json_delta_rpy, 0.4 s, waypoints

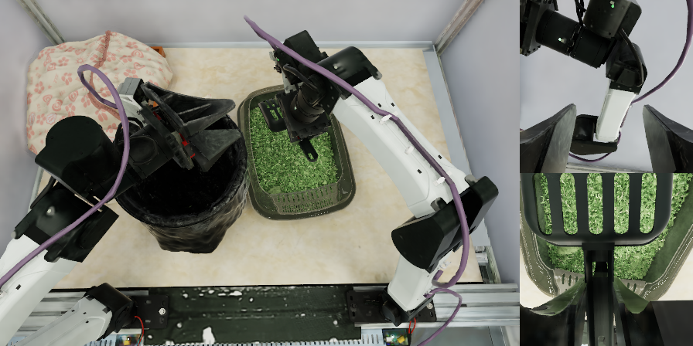R 348 -94 182, 27 10 -96, 31 -95 -2, 22. L 272 42 389, 65 -76 -5, 15 6 99, 64. Camera 39 3 789, 35 -2 -94, -2 -100 1

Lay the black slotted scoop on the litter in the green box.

{"right": {"position": {"x": -6.3, "y": -5.9, "z": -0.9}, "rotation": {"roll": -1.7, "pitch": 1.4, "yaw": 0.6}, "grip": 0.00}, "left": {"position": {"x": 0.0, "y": 0.0, "z": 4.1}, "rotation": {"roll": -0.3, "pitch": -0.6, "yaw": 0.1}, "grip": 0.75}}
